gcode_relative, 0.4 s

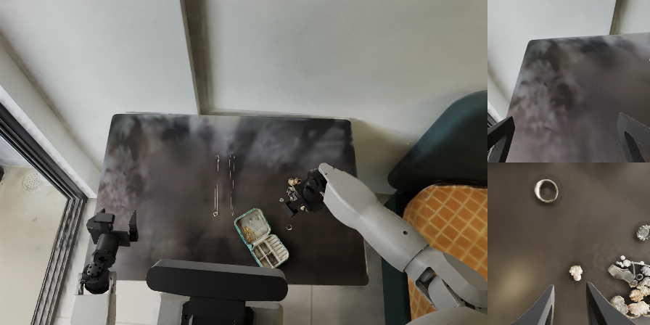R 520 -218 47, -6 8 -99, 78 63 0, 26. L 412 346 160, 94 2 -34, 1 -100 -4, 89. Camera 63 -33 1276, 44 2 -90, 7 -100 1

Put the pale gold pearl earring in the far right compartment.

T1 G91 G1 X1.7 Y0.3 Z-7.7 A0.0 B0.0 C0.0 S26.0
